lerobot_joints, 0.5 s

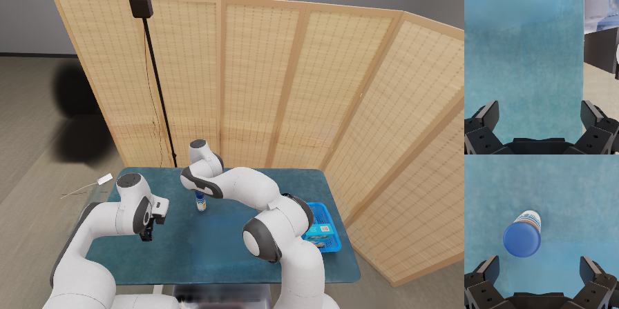R joints 20 26 16 -95 -9 119 -15, 556 124 218, 0 -1 -100, 17 -99 1, 85. L joints 3 -47 5 -159 4 111 50, 297 292 298, 0 0 -100, -100 0 0, 85. Camera -85 -13 1155, 69 0 -72, 3 -100 3
{"right_j1.pos": 20.2, "right_j2.pos": 26.0, "right_j3.pos": 16.4, "right_j4.pos": -94.6, "right_j5.pos": -9.1, "right_j6.pos": 119.2, "right_j7.pos": -15.3, "right_grip.pos": 100, "left_j1.pos": 3.1, "left_j2.pos": -47.1, "left_j3.pos": 4.8, "left_j4.pos": -158.6, "left_j5.pos": 3.6, "left_j6.pos": 111.4, "left_j7.pos": 50.1, "left_grip.pos": 100}

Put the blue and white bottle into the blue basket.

{"right_j1.pos": 21.3, "right_j2.pos": 30.9, "right_j3.pos": 16.6, "right_j4.pos": -90.4, "right_j5.pos": -9.9, "right_j6.pos": 119.8, "right_j7.pos": -14.5, "right_grip.pos": 100, "left_j1.pos": 3.1, "left_j2.pos": -47.1, "left_j3.pos": 4.8, "left_j4.pos": -158.6, "left_j5.pos": 3.6, "left_j6.pos": 111.4, "left_j7.pos": 50.1, "left_grip.pos": 100}
